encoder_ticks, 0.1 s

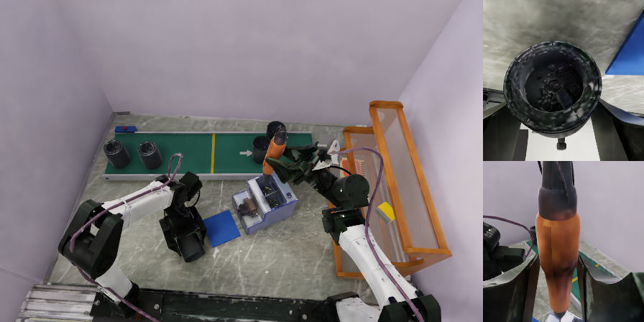R joints 16 69 47 45 -40 15, 329 -95 370, 51 81 30, 85 -53 -2, 38. L joints -28 97 60 -60 10 -57, 178 142 49, -21 -12 -97, 51 -86 0, 69. Camera -101 -22 985, 54 2 -84, 6 -100 2
2229,2832,2578,2560,1592,2223,38,1734,3150,2727,1360,2161,1397,69

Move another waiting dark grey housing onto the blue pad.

2229,2832,2578,2560,1592,2223,20,1724,3143,2682,1392,2170,1385,55
